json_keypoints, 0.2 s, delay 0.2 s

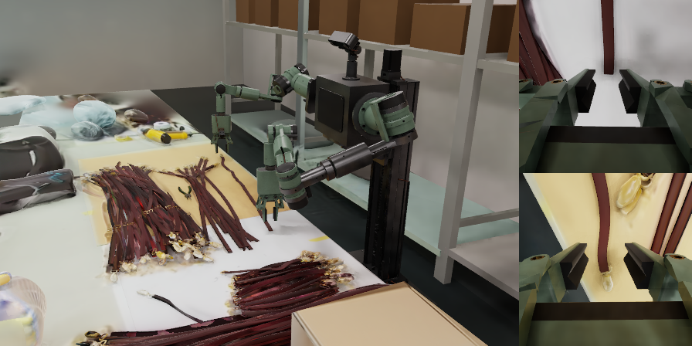R 259 -781 63, 1 1 -100, 97 -24 1, 42. L 314 84 61, 0 0 -100, -98 17 0, 28. Camera 931 1680 864, -32 -88 -34, -94 34 0
{"right": {"points": [257.5, -783.0, 182.5, 228.5, -774.0, 62.3, 288.9, -788.6, 62.7]}, "left": {"points": [313.9, 84.1, 181.4, 290.2, 87.9, 61.4, 337.1, 79.6, 61.3]}}

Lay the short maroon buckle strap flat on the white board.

{"right": {"points": [266.4, -769.9, 211.7, 220.8, -757.3, 91.6, 313.6, -779.3, 91.9]}, "left": {"points": [322.3, 101.4, 211.3, 298.1, 105.4, 91.3, 346.5, 96.8, 91.3]}}
